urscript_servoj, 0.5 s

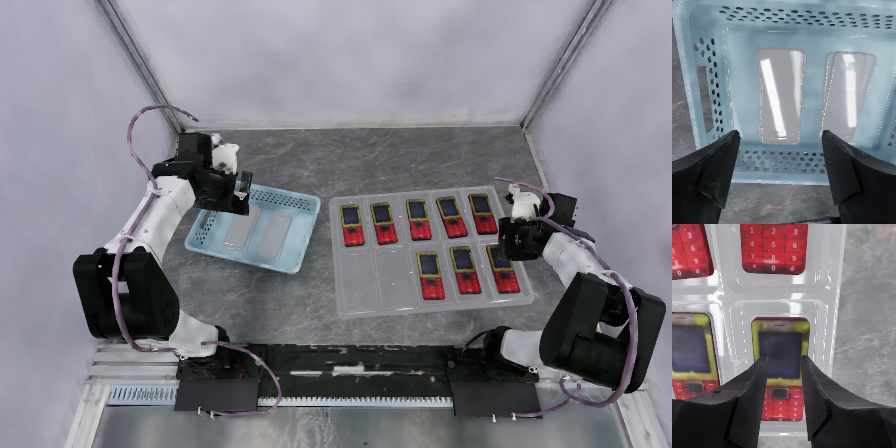R joints -21 78 40 -24 -12 -22, 268 -388 52, 51 2 -86, 5 -100 1, 29. L joints 1 88 71 -44 6 12, 350 309 138, 48 -10 -87, -20 -98 0, 79. Camera -111 18 857, 50 3 -87, 1 -100 -3
servoj([-0.3689, 1.3602, 0.6977, -0.4209, -0.2130, -0.3789]) # right
rq_move(172) # right
servoj([0.0164, 1.5440, 1.2305, -0.7616, 0.1030, 0.2085]) # left
rq_move(28) # left

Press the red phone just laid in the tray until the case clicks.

servoj([-0.3465, 1.4578, 0.6716, -0.2738, -0.2012, -0.3439]) # right
rq_move(176) # right
rq_move(27) # left
